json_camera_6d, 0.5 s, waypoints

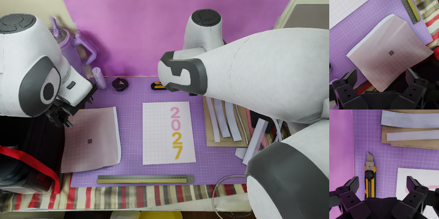R 94 -100 811, -1 36 93, 8 93 -36, 85. L -256 9 652, -1 48 88, -52 75 -41, 85. Camera 757, 1 -47 -88
{"right": {"position": [0.094, -0.100, 0.811], "rotation": [0.997, -0.070, 0.035, 0.078, 0.931, -0.355], "gripper": 0.085}, "left": {"position": [-0.256, 0.009, 0.652], "rotation": [0.856, 0.459, -0.239, -0.517, 0.750, -0.413], "gripper": 0.085}}

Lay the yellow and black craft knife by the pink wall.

{"right": {"position": [0.191, -0.030, 0.733], "rotation": [0.972, -0.204, 0.117, 0.235, 0.859, -0.456], "gripper": 0.085}, "left": {"position": [-0.256, 0.009, 0.652], "rotation": [0.856, 0.459, -0.240, -0.517, 0.749, -0.414], "gripper": 0.085}}
